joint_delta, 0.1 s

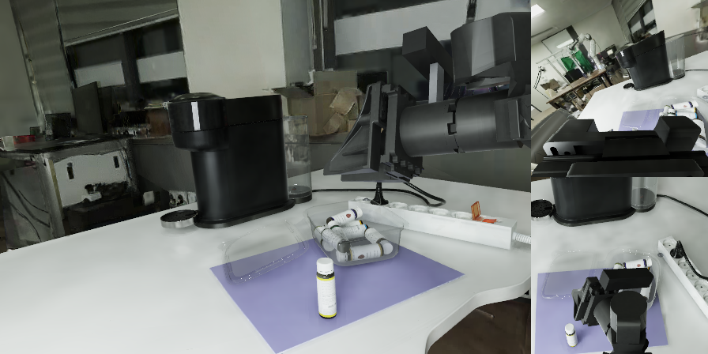R joints -10 92 34 50 -28 20, 427 19 188, 94 31 -13, 24 -88 -40, 38. Camera 71 313 294, 87 -45 -22, -47 -88 -9

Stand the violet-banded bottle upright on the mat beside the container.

R506530569412631598499
